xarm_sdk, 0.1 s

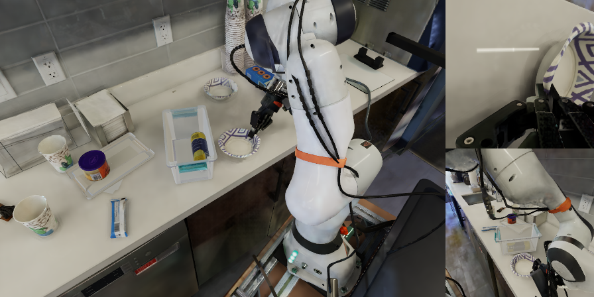R 372 -221 38, 8 68 -72, 12 72 69, 7. Camera -82 464 854, 44 -51 -74, -76 -65 -1
arm.set_servo_cartesian([372.4, -220.8, 38.0, 136.5, -1.6, 171.9])
arm.set_gripper_position(69)

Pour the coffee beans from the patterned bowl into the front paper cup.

arm.set_servo_cartesian([372.0, -223.9, 35.6, 136.9, -1.9, 171.5])
arm.set_gripper_position(65)
